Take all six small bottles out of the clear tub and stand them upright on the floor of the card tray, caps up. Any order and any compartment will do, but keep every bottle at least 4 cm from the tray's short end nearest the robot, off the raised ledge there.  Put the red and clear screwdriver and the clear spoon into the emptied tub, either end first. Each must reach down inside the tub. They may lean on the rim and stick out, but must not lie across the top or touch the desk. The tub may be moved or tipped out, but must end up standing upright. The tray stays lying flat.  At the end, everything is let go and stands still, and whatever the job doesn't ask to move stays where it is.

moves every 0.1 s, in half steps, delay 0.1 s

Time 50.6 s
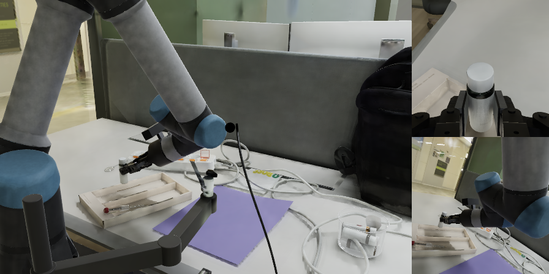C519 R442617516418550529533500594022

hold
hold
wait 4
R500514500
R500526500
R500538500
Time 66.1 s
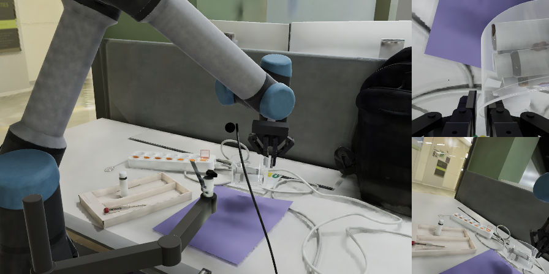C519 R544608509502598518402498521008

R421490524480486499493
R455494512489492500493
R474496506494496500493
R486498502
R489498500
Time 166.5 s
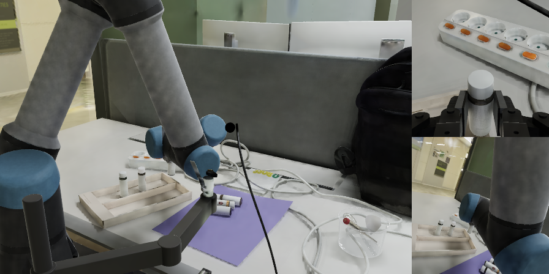C519 R474616534459556572590509544022

R452498500519486492490
R472502501509492496490
R485504500
R489504500
R492504501
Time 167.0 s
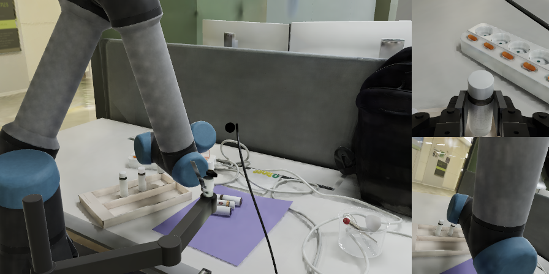C519 R466615534456550575586500550022

R494504500
R496504502
hold
hold
hold
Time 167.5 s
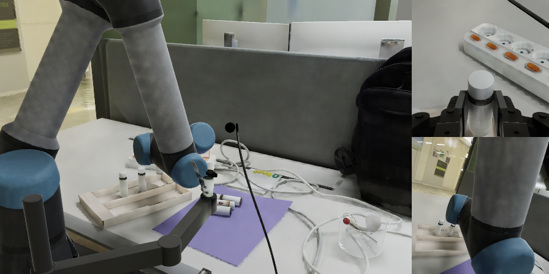C519 R465616534456550574586500551022

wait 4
R502510499
R502522499
R502534499
R502542499
R502548499
R502546499
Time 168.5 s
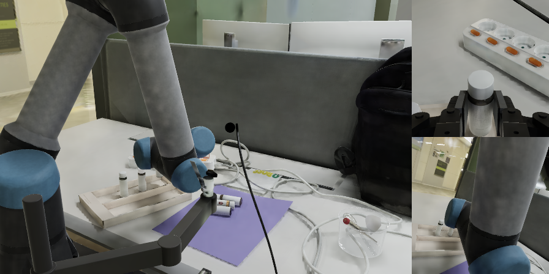C519 R465619534456550574586500551022

R502538499
R502532499
R502522499
R502516499
R502512499500502500521
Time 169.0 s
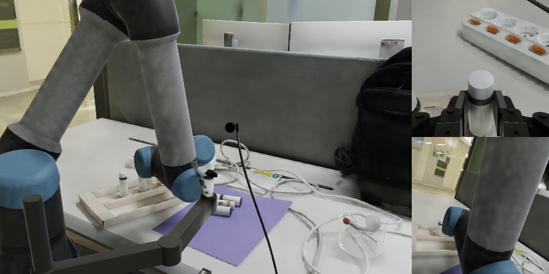C519 R465624534456550574586500551022

R502508499500502500521
R502506499500502500521
R499504498500500500521
R504494490500500500515
R508486482
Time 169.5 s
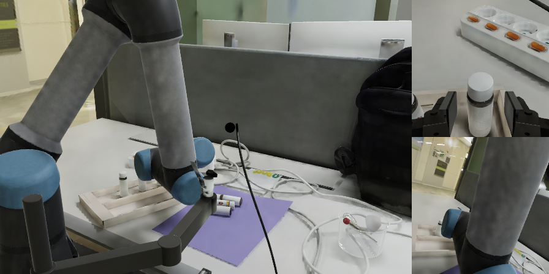C519 R466625535456550575586500551042

R512478476
R516470472
R515472474
R514470477486508497500
R511470480472516494500
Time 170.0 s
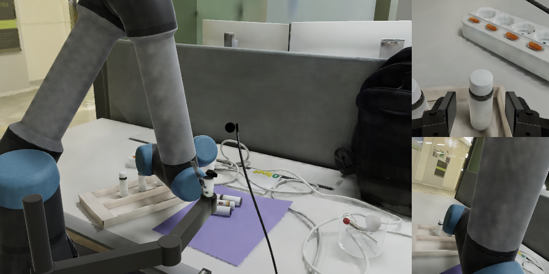C519 R467623531456550575586500551042

R512466482458526493500
R512464482451530490500
R507470486460526493500
R505478491472518494500
R502486495483510496500
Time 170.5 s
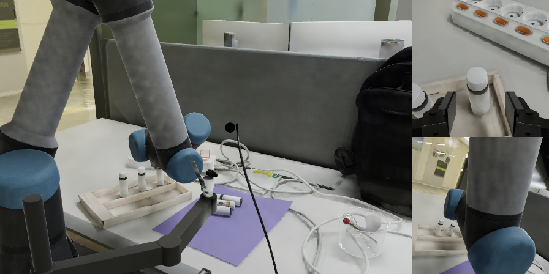C519 R469618529467566567592507539042

R499490498492506497500
R499494498
R497494499
R497496499
hold
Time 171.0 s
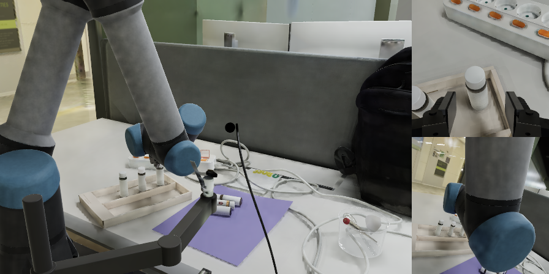C519 R470617528469569566593507536042

hold
hold
R506504498496500502500
R522516491487504501500
R548530480474512500500
R579544466458522498500
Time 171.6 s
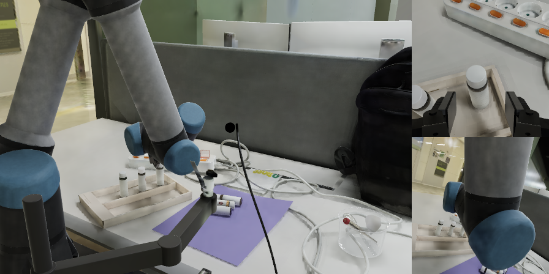C519 R470618528470570564593508536042

R608554447442530496500
R633556428430538492500
R651550410420544490500
R660536395417550487500
R663518386415550483500
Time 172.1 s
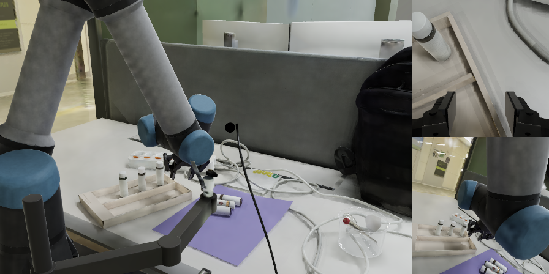C519 R485626520480588544598513518042

R657502382421550481500
R642488388429546479500
R620478401440538481500
R590478424456528483500
R561482449472518490500
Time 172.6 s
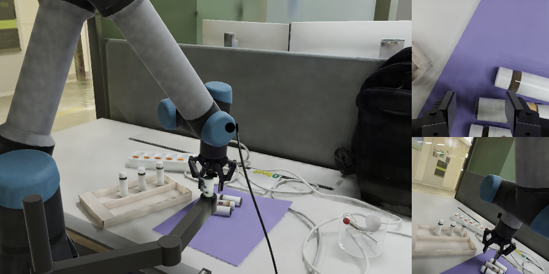C519 R506627503496599510599505490042

R537488470484512493500
R524492484492506497500
R514496492495504498500
R509498496
R508498499
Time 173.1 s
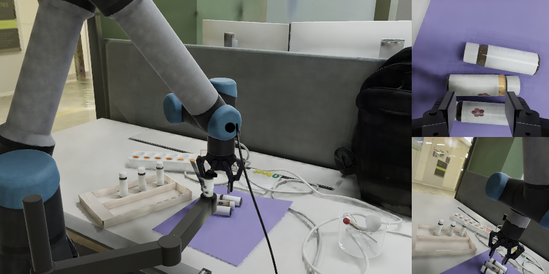C519 R512625499500600500599500484042

R506498500
hold
hold
hold
R497504499
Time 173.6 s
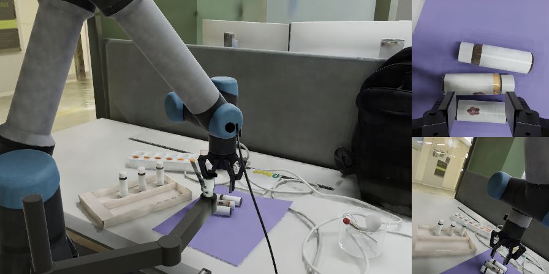C519 R513624498500600499599500483042

R497504499
R497504499
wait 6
R498510501500500500540
R496520502500500500540
R496530502500500500540
R496538502500500500540
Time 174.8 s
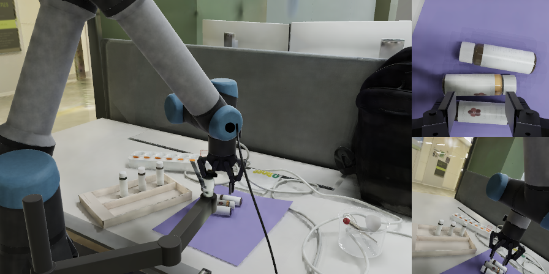C519 R512626498500600499599500483049

R498536501500500500530
R498540501500500500516
R498542501
R498542501
R498542501
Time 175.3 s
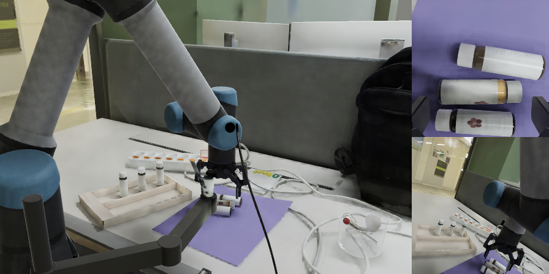C519 R512631498500600499599500483085

R499540503
R499534503
R499528503
R499522503
R499516503500500500460
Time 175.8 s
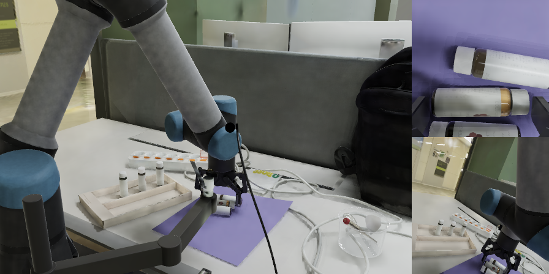C519 R512637498500600499599500483085

R499510503500500500460
R498506501500500500460
hold
R498502501500500500460
R498500501500500500460
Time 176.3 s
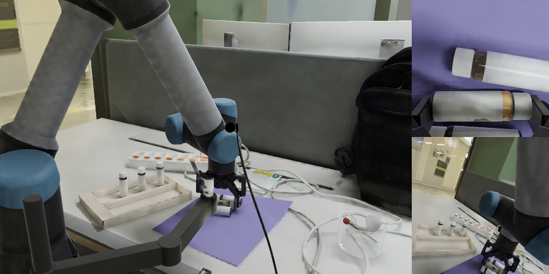C519 R512639498500600500599500483075

R498488501500500500460
R498476501
R498464501
R501454502
R501448502
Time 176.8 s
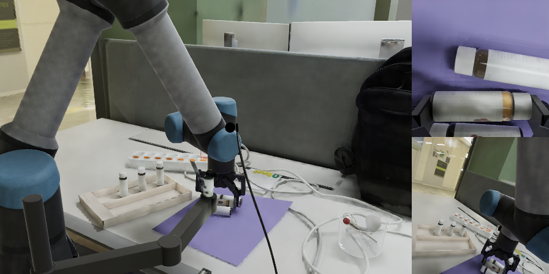C519 R512637498500600499599500483075

R503452503
R503462503
R504472505
R506480504
R506484504
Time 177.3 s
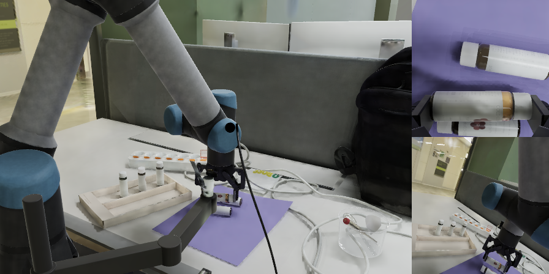C519 R511632498499600499599501483075

R506488504
R506488504
R506490504
R503492503
R503496501
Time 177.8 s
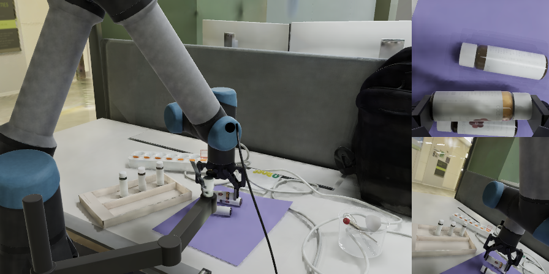C519 R512631498500600499599500483075

hold
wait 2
R500502511
R503502523
R504502535
R504504542
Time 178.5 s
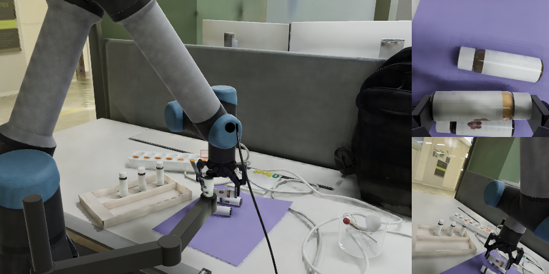C519 R512630500500600500599499483075

R506506545
R506506547
R506506547
R504506542
R504508542
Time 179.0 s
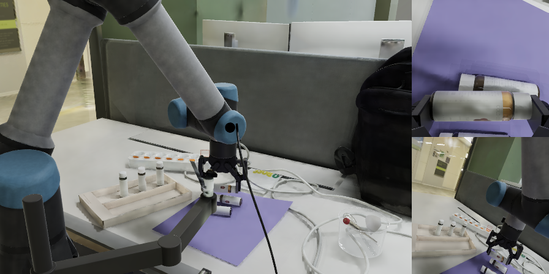C519 R514630506501600500599499483075

R505508543
R506508545
R506508545
R504508548
R504508548
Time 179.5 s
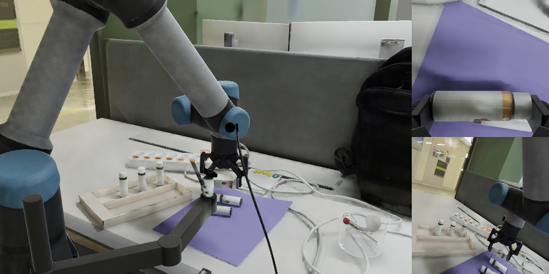C519 R515630513501600500599499483075

R504508548
R504508542
R501520530
R501532519
R499544509
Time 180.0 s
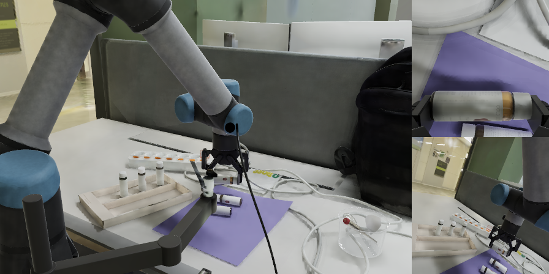C519 R516630520501600500599499483075

R499550503
R498550501
R498542501
R497536499
R497526497501500502514
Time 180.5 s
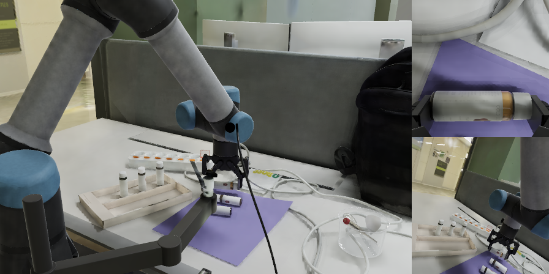C519 R516636521501600500599499483075

R497520497501500502510
R495516498499500503510
R496514495499500503510
R496512495498500501509
R496512495
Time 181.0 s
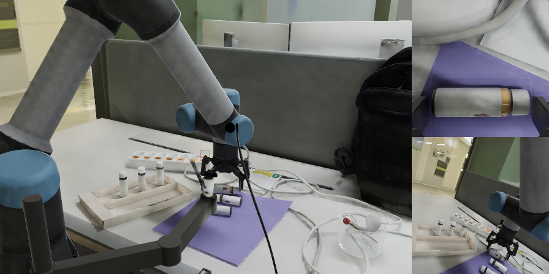C519 R516637521500600500599500484085

R497498497
R498484496
R498470496
R499458498
R500452500
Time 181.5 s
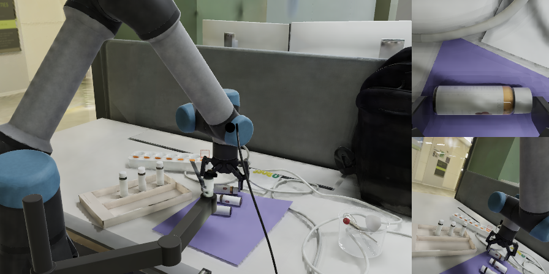C519 R515637521500600500599500484085

R500452500498516505460
R503452501493532509460
R503454501490546513460
R503454501489556515490
R503462501492546512470
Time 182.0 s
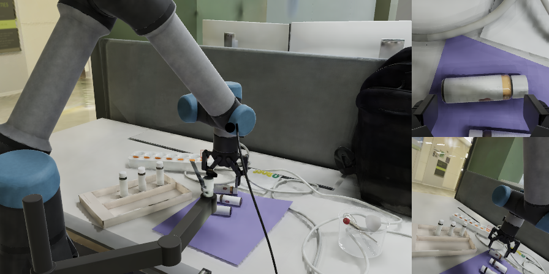C519 R515631520496600497596503474065

R504470500495532509484
R505478502497520503500
R505484502498510501500
R505486502
R505488502
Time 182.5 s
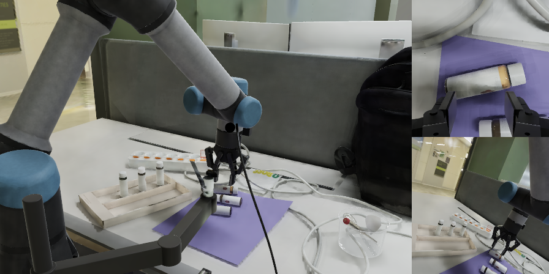C519 R515628520490599495591506458042

R505490502
R503492501
R503496501
hold
hold
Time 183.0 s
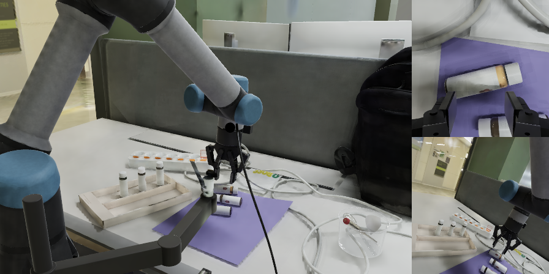C519 R515627521491599495590506457042

hold
R500502500501502502500
R502504499500512504500
R504504500499526509500
R508504499497544514500
R513506499495562519500
R514506498491576525500
R518506497489590531500
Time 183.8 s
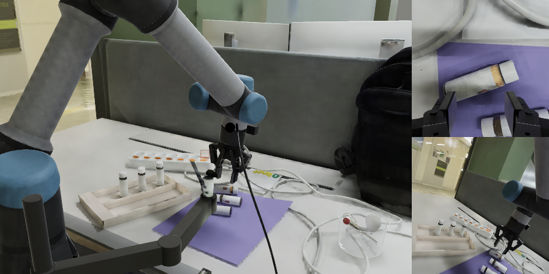C519 R517627521486599496582509444042

R520504496484600535500
R523502497480606536500
R523498497477608538500
R524496496475608538500
R523492497472602537500
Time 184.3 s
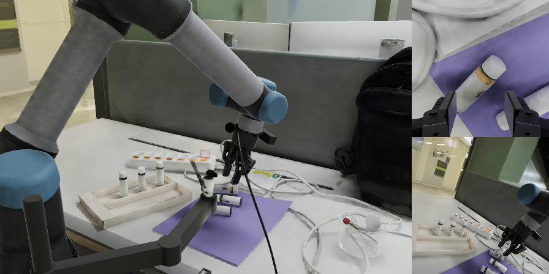C519 R520626521469595500542514410042

R522492495472594537500
R520492496473584535500
R516494498477570529500
R512496497483552522500
R508500499489534515500
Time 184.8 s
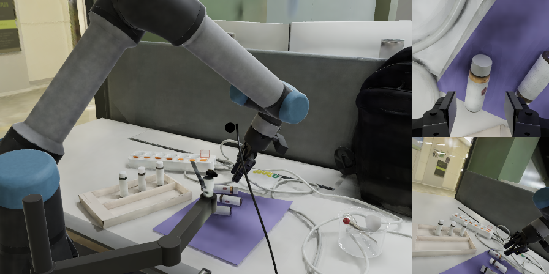C519 R523624520454589506495505400042

R504502498493520509500
R501506497496510506500
R499506498497504503500
R497508499
R497506499
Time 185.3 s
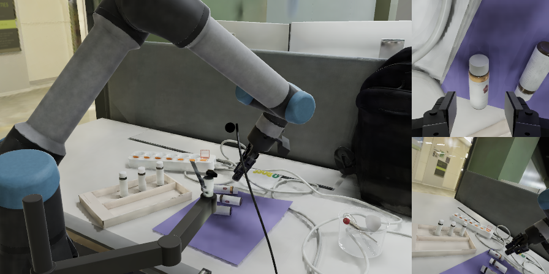C519 R524623520451587508484500401042

R497506499
hold
hold
hold
hold
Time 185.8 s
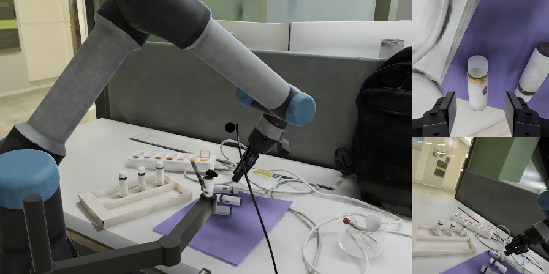C519 R524624520450586508484500401042

hold
R497510503
R492520506
R488532507
R486530508
R481534508
R479536506
R474540506
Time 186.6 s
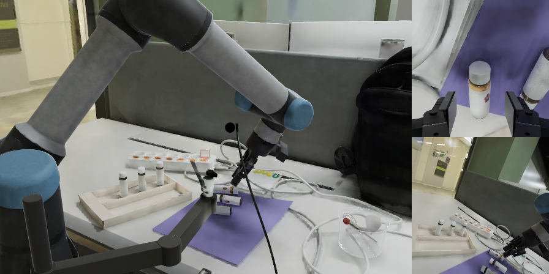C519 R523628521451587508484500401042

R473542507
R474538506
R478534505500500500494
R480528504500500500494
R484520504500500500460
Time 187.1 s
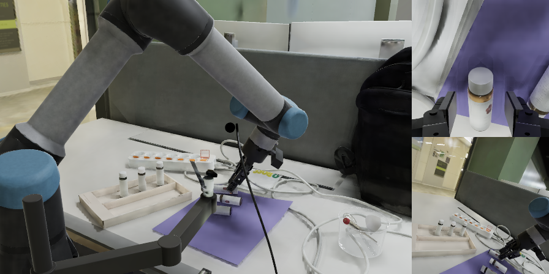C519 R520633521451587508484500401042

R488514503500500500460
R492508501501500502464
R494506502501500502464
R494504502499500503478
R494502500498500501479
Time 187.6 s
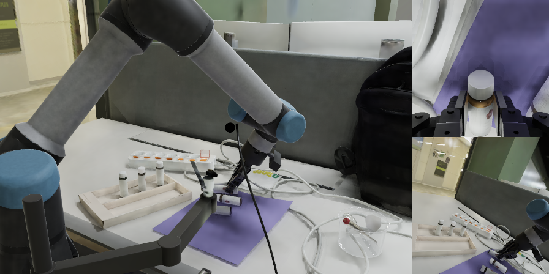C519 R519635522451587508484500401022

R496490500498500501479
R496478500498500501479
R496472500
R498462501488512503490
R501456502477524503490
R501452502467536505490
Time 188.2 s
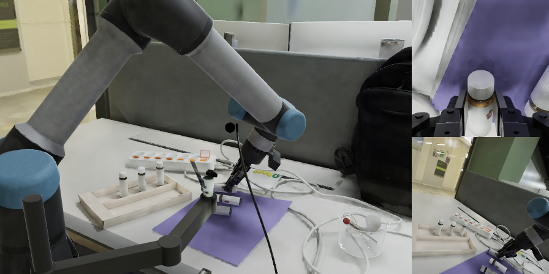C519 R518633521450586507482498402022

R501450502461544505490
R501448502457546507490
R503448501455548506490
R503446501455550506490
R503448501455550506490
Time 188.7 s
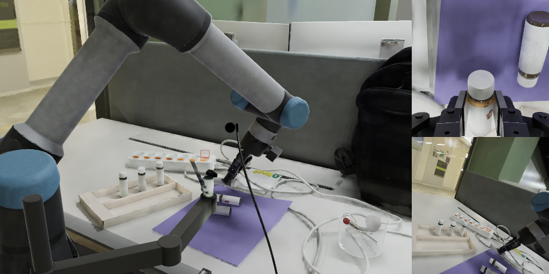C519 R518627521447585501462478410022

R503458501465538504490
R502468504476526504490
R502478504486514502490
R502486504494506500490
R501492502
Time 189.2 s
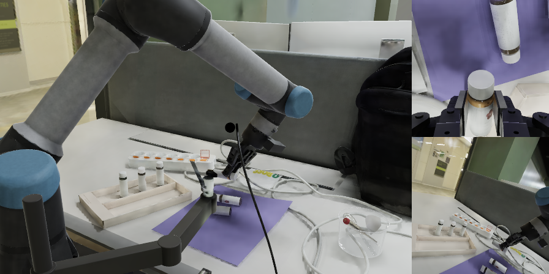C519 R518622521445583497447462424022

R501496502
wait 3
R500498500500502500490
R495498498498504501490
R490498496494510500490
R480498493488516503490
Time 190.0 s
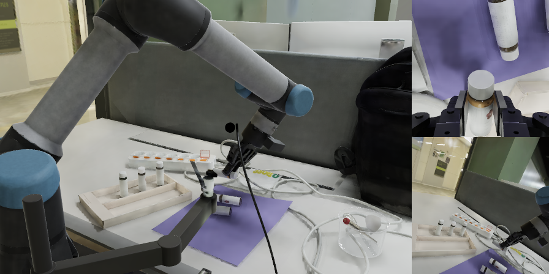C519 R518621521445583496447462424022

R471498492483524505490
R461498490479530506490
R452498487473538509490
R444498484467544509490
R436498481463548511490
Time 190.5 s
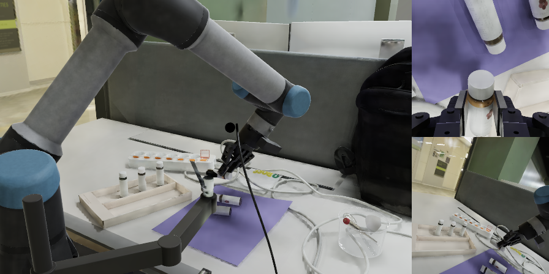C519 R514622520443582496439454436022

R431496479457554511490
R424496477453558511490
R418494475449560512490
R414494475444564512490
R409492473441566513490
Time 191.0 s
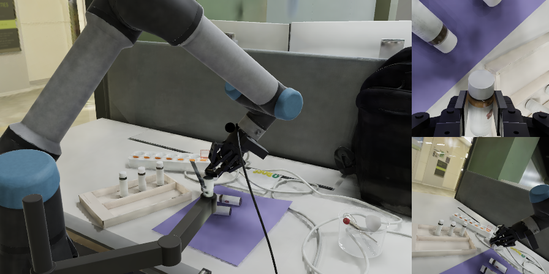C519 R504621517437577495428439467022

R406492471436568513490
R403490468434568514490
R403490468432568513490
R402490467430568514490
R402488467427566512490
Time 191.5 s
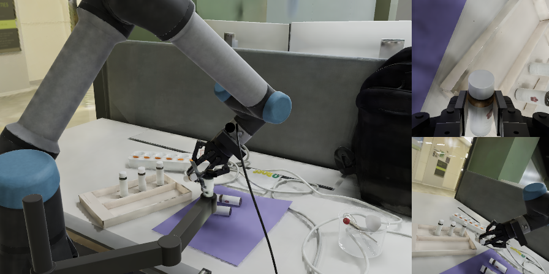C519 R491621513430571493429431514022

R401488465425566513490
R401488465425564511490
R404486466425562511490
R405486468425560511490
R409486468427556511490
